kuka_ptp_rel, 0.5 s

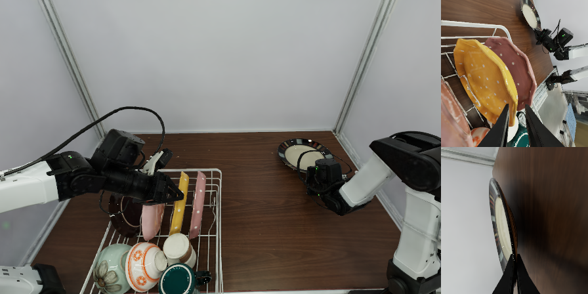R joints 18 110 31 51 21 101, 421 -329 42, 90 -9 -43, -43 3 -90, 4. L joints -45 68 51 -29 19 -35, 201 124 194, 23 -70 -68, -38 -71 60, 23. Camera -170 11 657, 77 0 -63, -1 -100 -1

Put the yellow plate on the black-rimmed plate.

R: PTP_REL {A1 0.16, A2 0.75, A3 0.38, A4 -0.25, A5 0.38, A6 0.18}
R: GRIP(0.0)
L: PTP_REL {A1 -0.01, A2 0.05, A3 0.03, A4 0.06, A5 0.00, A6 0.00}
L: GRIP(22.4)
